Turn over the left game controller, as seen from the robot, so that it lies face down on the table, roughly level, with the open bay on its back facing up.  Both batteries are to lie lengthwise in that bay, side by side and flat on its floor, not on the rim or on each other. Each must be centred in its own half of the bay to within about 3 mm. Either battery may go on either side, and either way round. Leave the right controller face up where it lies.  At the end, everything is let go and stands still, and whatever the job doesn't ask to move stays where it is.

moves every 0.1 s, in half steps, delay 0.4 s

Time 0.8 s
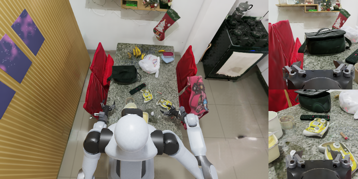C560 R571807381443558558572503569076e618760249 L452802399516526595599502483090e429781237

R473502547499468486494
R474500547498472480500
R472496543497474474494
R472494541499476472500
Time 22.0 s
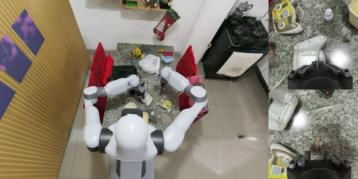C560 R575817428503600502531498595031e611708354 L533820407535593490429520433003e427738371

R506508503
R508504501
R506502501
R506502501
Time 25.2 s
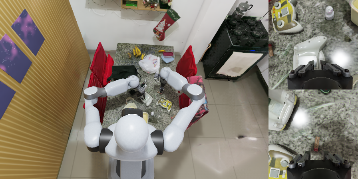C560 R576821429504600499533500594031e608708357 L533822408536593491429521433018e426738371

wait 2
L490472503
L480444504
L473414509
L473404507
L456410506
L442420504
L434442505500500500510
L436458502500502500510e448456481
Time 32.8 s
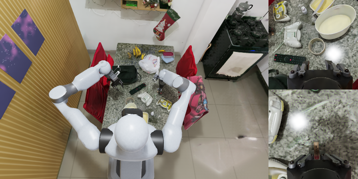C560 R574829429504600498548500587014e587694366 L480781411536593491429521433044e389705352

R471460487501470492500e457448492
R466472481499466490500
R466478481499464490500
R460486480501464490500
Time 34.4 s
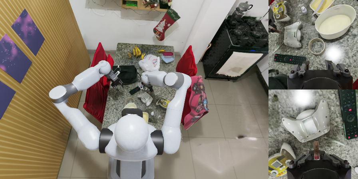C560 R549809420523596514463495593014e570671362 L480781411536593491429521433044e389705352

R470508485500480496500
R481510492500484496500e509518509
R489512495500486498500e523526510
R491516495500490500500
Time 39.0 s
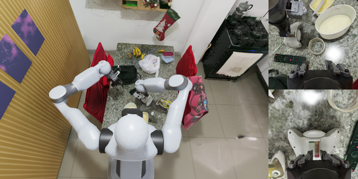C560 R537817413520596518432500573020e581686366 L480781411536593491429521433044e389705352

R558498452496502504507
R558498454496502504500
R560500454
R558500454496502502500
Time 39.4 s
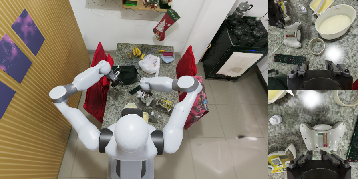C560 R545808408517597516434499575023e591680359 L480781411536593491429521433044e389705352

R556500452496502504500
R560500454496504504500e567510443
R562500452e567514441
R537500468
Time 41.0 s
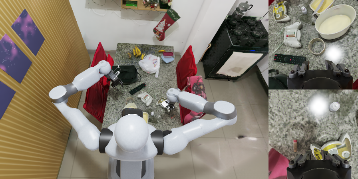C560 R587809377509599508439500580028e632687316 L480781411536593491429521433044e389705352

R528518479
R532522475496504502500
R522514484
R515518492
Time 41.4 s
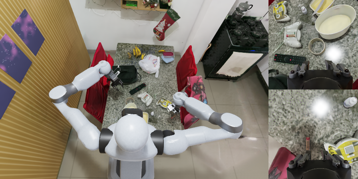C560 R596811370507600506440500580028e638696302 L480781411536593491429521433044e389705352

R510520495500502502500
R507520493
R506518495498502502500e499492508
R506514495e497488512
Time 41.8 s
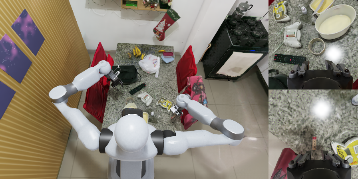C560 R601815366506600504441500581028e641702295 L480781411536593491429521433044e389705352

R508512497
R506512497
R506512495498502500500
R504510498
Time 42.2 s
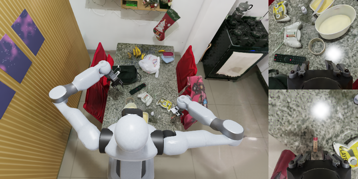C560 R602818365504600504442499582028e641702295 L480781411536593491429521433044e389705352

R504504500
hold
hold
hold
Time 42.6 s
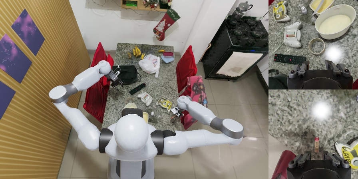C560 R602820364504600503443500582028e640701296 L480781411536593491429521433044e389705352

hold
R498504500
R496510500500502500500
R498512498
R498512498500504500500
R498512498
R496512498
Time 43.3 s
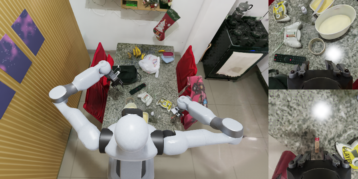C560 R602821364504600503443500582028e640701297 L480781411536593491429521433044e389705352

R496510498500504498500
R498510498
R496512498
R496510498500502500500
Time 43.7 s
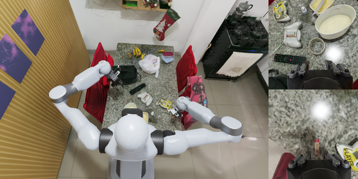C560 R602824364504600503445499583028e640700299 L480781411536593491429521433044e389705352

R500508500
R500510500
R500512500
R500512500
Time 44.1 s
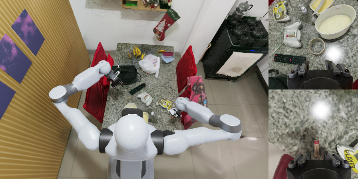C560 R601826364504600503447500585028e639699302 L480781411536593491429521433044e389705352

R502512500
R502510500
R500508500
R500508502
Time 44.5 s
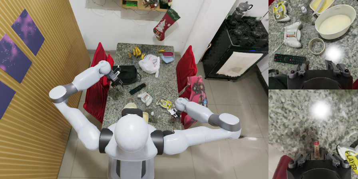C560 R601828364504600503447500585028e639699304 L480781411536593491429521433044e389705352

R500508500
R500508500
R500508500
R500500500
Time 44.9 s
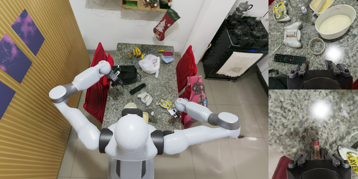C560 R601830364504600503447500585028e638699305 L480781411536593491429521433044e389705352

hold
hold
hold
R500498498
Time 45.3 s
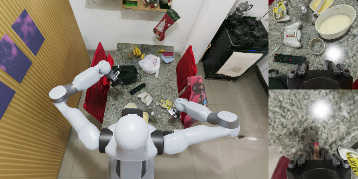C560 R601830364505600503447500585029e638698307 L480781411536593491429521433044e389705352

R500494500
R498496500500500500481
R498500498500500500481
R498500496500498500487
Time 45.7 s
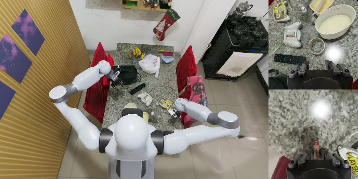C560 R601830364505600503447500585029e638698306 L480781411536593491429521433044e389705352

hold
hold
hold
hold
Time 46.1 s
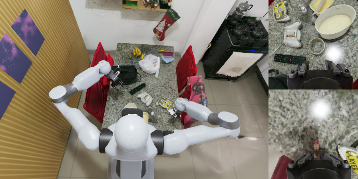C560 R601830365505600503447500585014e638698306 L480781411536593491429521433044e389705352

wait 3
R500468500
R498436502
R482422522506498497500
R467422531508496495500
R452442539505494493500
R446460548507494493500e477460569
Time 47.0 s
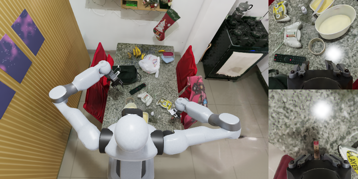C560 R601826363505600502447501585014e639698304 L480781411536593491429521433044e389705352

R450474541505494493500e476472565
R446482540504494496500
R442488546504494496500
R443490550505494493500
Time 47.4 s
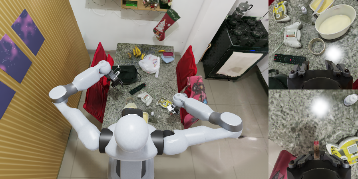C560 R595813370509599506445500584014e637693306 L480781411536593491429521433044e389705352

R461492534504496496500
R459496534504496496500
R450500543504498496500
R439498552506496495500e457502571
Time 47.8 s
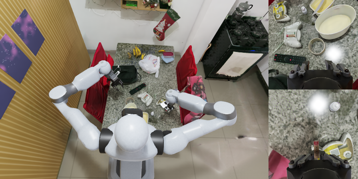C560 R584809378512599509442500581014e631687320 L480781411536593491429521433044e389705352

R463498534e476508541
R461498532504496498500
R452500543504496496500
R439498552504496496500
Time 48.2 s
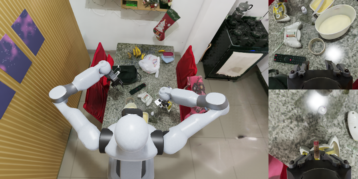C560 R575809385515598512440500580014e623684333 L480781411536593491429521433044e389705352

R458498538
R457498536504498498500
R450500541506498495500
R436500549506496495500
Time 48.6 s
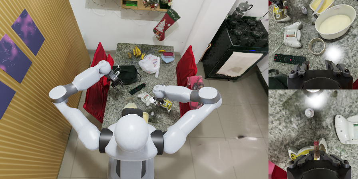C560 R566809392518597514438500578014e615685343 L480781411536593491429521433044e389705352

R461500532
R465500532504498498500e469512527
R461502534504498496500
R453502535504496498500
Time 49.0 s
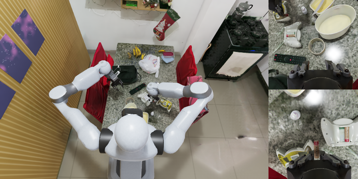C560 R556809400520596517436500577014e606685352 L480781411536593491429521433044e389705352

R463502530504498498500
R476502520
R479508514502498498500
R485512514
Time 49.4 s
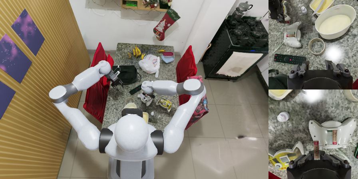C560 R549809406522595520435500576014e598687358 L480781411536593491429521433044e389705352

R485512512502498498500
R489508511504498498500
R489508509
R491508507502498498500
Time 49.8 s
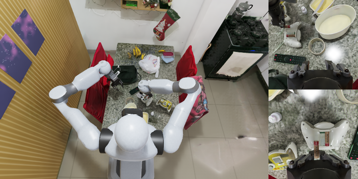C560 R545810409524595521434500575014e593688362 L480781411536593491429521433044e389705352

R491508509
R491508509502498498500
R495506509
R496502504
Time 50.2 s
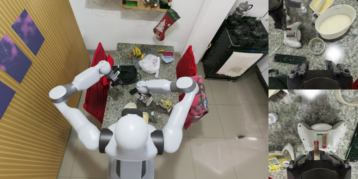C560 R543812410525594523433500574014e590689364 L480781411536593491429521433044e389705352

hold
hold
hold
hold
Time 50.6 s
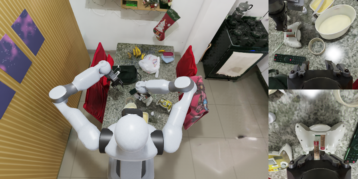C560 R542814411526594524432500573014e587690365 L480781411536593491429521433044e389705352

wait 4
R498512500502502500500
R496520500
R496518498
R500514500
R500514500
R502514498
R500510496
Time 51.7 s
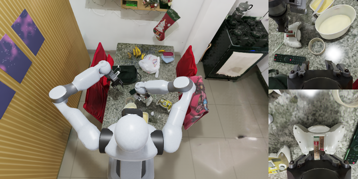C560 R541816412526593524432499574014e586691366 L480781411536593491429521433044e389705352

R497508494
R495508494498500502500
R495508494496500504500
R498506496493502509500
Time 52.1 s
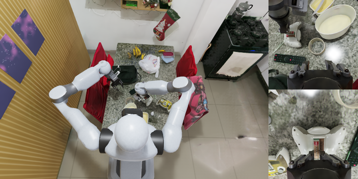C560 R540818412526593524432499574014e586693367 L480781411536593491429521433044e389705352

R500506498491502509500
R502502502495502507500
hold
R500500498500500500505
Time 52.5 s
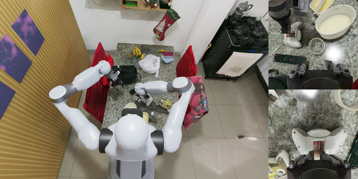C560 R540820411524594523432499574014e586694367 L480781411536593491429521433044e389705352

R498500498500500500506
hold
hold
hold
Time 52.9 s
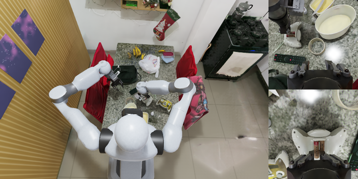C560 R540820411521596520433499574014e589695366 L480781411536593491429521433044e389705352

hold
hold
hold
hold
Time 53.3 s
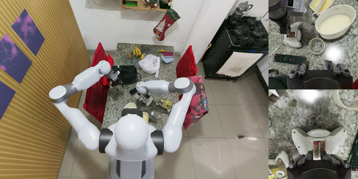C560 R540820411521596520433499574018e589694366 L480781411536593491429521433044e389705352

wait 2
R500474498
R498446496
R494422499502500500517
R491418495500500500517
R487412491500500502531
R487406491502500502522
R491442495502498500514
R496480500
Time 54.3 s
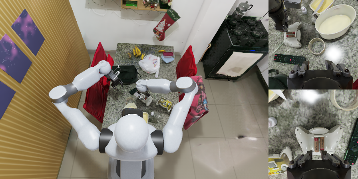C560 R539810410522596520433500574027e590689363 L480781411536593491429521433044e389705352

hold
hold
hold
hold
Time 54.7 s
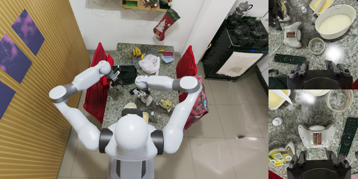C560 R536796408521596520433499574053e591681359 L480781411536593491429521433044e389705352

hold
hold
hold
hold
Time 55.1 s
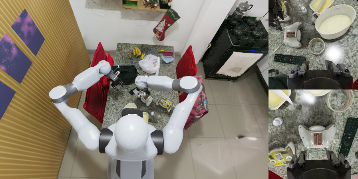C560 R536796408521596520433499574053e591681359 L480781411536593491429521433044e389705352

hold
hold
hold
hold
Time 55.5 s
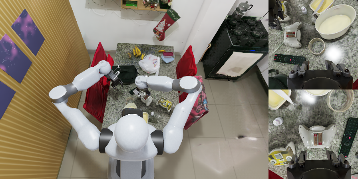C560 R537796408521596520432499574053e591681359 L480781411536593491429521433044e389705352

hold
hold
hold
hold
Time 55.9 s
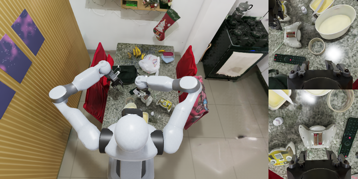C560 R537796408521596520432499574053e591681359 L480781411536593491429521433044e389705352

done
